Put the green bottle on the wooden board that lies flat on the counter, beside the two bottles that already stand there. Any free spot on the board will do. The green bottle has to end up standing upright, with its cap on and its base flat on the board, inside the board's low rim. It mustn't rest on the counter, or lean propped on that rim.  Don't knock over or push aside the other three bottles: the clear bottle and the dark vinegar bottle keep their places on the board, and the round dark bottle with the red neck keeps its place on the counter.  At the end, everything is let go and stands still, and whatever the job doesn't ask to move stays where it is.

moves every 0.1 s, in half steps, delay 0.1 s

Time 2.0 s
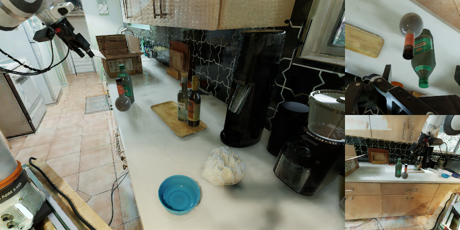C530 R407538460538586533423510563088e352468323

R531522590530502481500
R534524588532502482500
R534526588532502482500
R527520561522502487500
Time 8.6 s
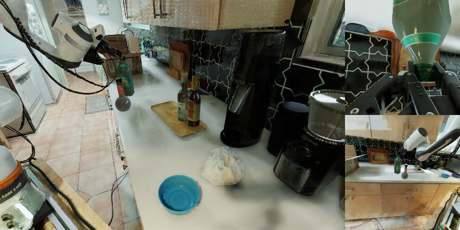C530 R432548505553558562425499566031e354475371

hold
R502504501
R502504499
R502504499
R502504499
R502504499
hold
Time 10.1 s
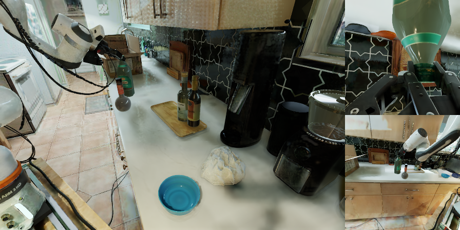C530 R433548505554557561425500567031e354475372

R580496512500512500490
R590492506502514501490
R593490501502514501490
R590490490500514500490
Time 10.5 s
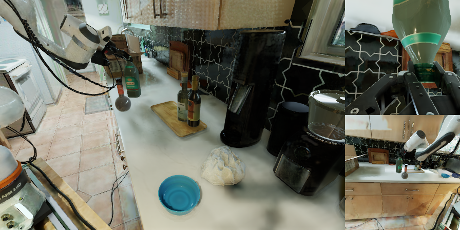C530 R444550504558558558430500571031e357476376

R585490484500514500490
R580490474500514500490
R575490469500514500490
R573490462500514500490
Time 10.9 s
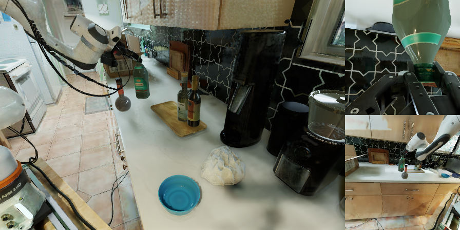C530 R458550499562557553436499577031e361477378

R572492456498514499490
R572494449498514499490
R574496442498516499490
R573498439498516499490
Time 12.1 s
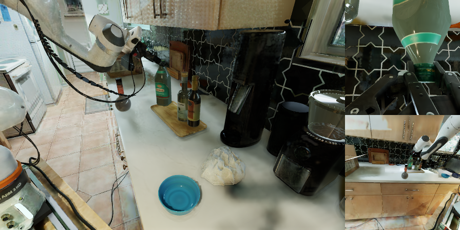C530 R491550474573558536455501589031e368477380

R521502485
R515512492502494501490
R507520496501494502490
R501526502501494502490
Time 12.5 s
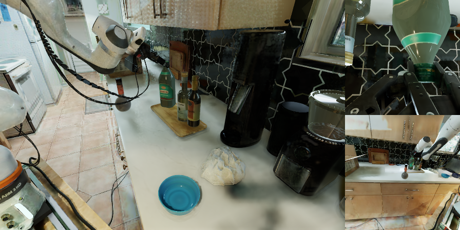C530 R496551470574557535456501590031e370477381

R498528506502494501490
R498524508502494501490
R497518510
R497514510
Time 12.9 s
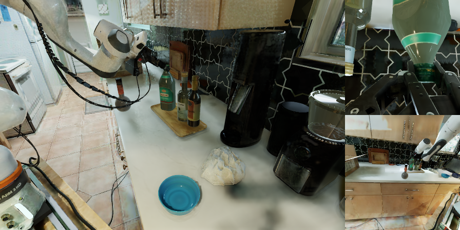C530 R496556469573558536455501589031e371478382

R499512510
R499514510
R499514510
R498508508
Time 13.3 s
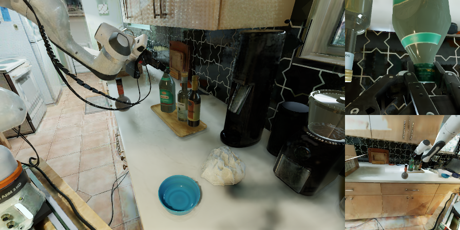C530 R496558469573558536455502589031e371479384

R497502510
R497498510
R495498509
R496498507
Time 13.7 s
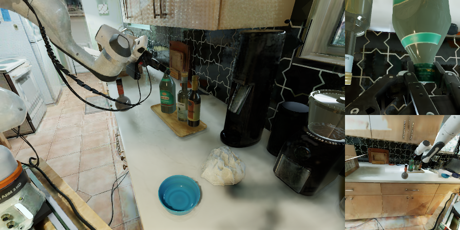C530 R496559469573558536454502589031e371480385

R496498507
R496498507
R498498506
hold
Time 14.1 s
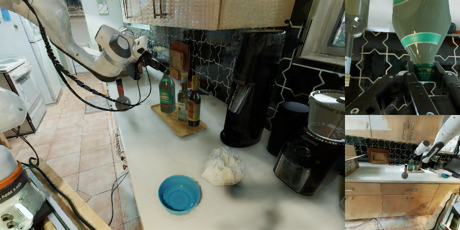C530 R496559470573558537454500589031e371480385

hold
hold
hold
hold
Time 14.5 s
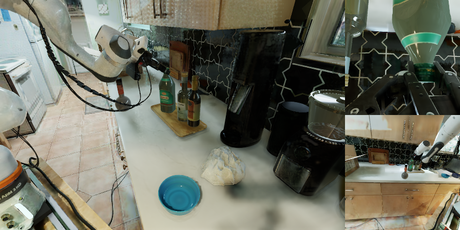C530 R496559470573557538454500589031e372480385

hold
hold
R499500502500500500529
R500502500502500501529
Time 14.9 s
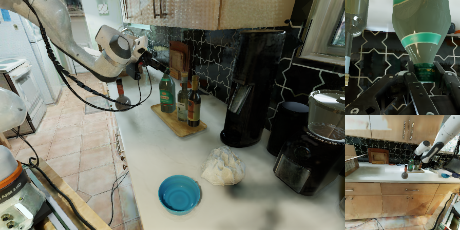C530 R496559470573557538454500589031e372480385

R485496494502500501540
R470498481498502501540
R447500467495504503540
R427504455492504506532
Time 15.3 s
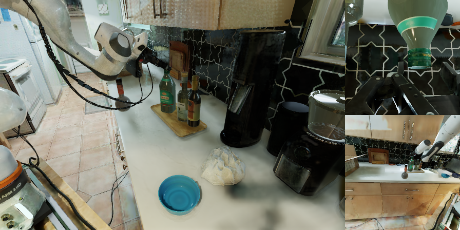C530 R496553471574554541452498588060e370479385

R434522455492504508523
R433524448491506510515
R436524441489506511506
R432514438489508511500
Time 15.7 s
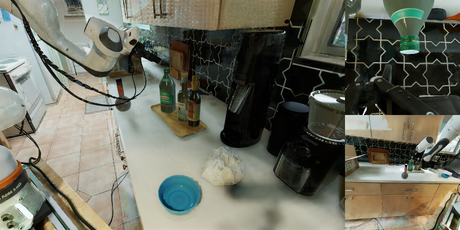C530 R489547470574552543451498587088e363477379

R426508436489508511500
R440526446488506513500
R457546455488506513500
R474562460488506513500
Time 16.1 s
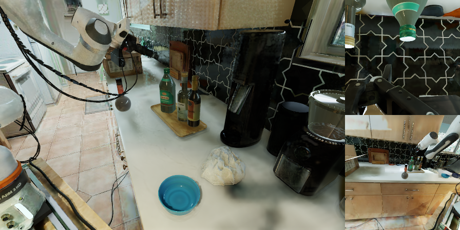C530 R482539466574551543451497587088e357474372

R484566460486508513500
R487564463487508511500
R484562467487508511500
R485552473489506509500
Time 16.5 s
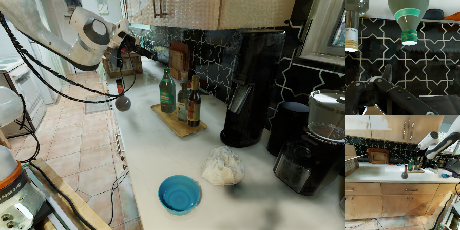C530 R481541465574553542452498588088e356473370

R488534482494504507500
R494516490
R501504496
R504498499
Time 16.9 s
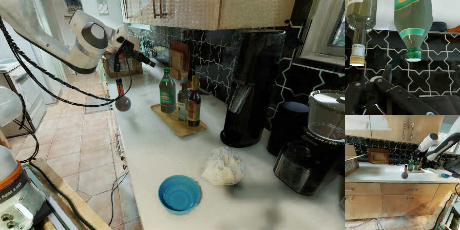C530 R479548461572558538454500589088e356473369

R504496501
R501496502
R501496502
R501496504
R501496504
R501496504
R501496504
R501496504
R501496502
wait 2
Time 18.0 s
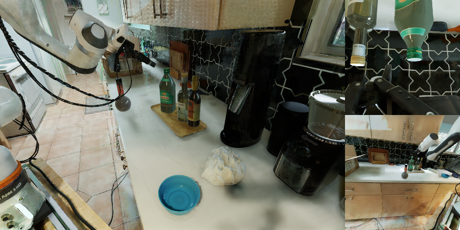C530 R479547461573558538454500589088e356473369

hold
hold
hold
hold
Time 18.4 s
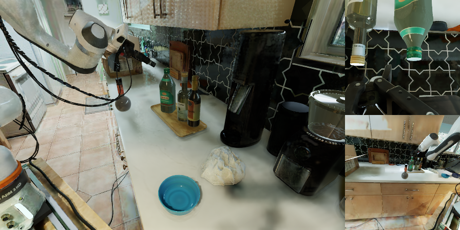C530 R479547461573557538454499589088e356473369

hold
hold
hold
hold
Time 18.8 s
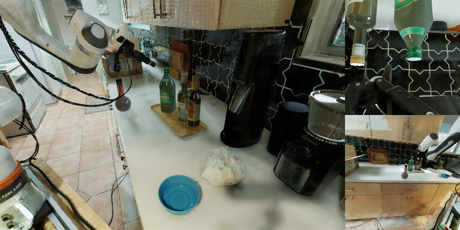C530 R479547461573557538454499589088e356473369

done
